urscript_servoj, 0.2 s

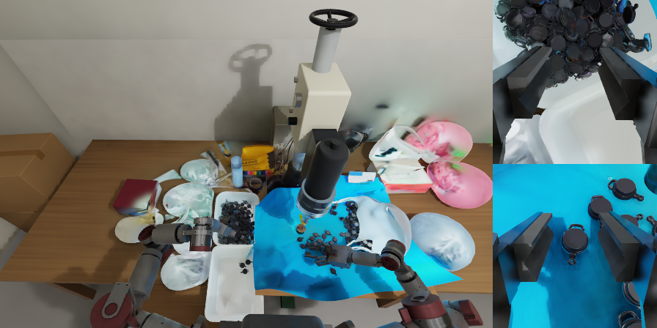R joints 112 -44 -95 -110 77 75 -22, 361 -216 118, 33 65 -68, 89 -45 1, 36. L joints 14 75 -29 -103 -59 105 -66, 432 176 181, 34 -16 -93, -43 -90 0, 36. Camera -53 62 1222, 66 3 -75, 3 -100 -1
servoj([1.9523, -0.7607, -1.6588, -1.9267, 1.3383, 1.3036, -0.3874]) # right
rq_move(143) # right
servoj([0.2386, 1.3085, -0.5023, -1.7960, -1.0338, 1.8296, -1.1441]) # left
rq_move(144) # left

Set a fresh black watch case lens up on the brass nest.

servoj([1.9318, -0.7648, -1.6663, -1.9181, 1.3304, 1.2796, -0.4033]) # right
rq_move(143) # left
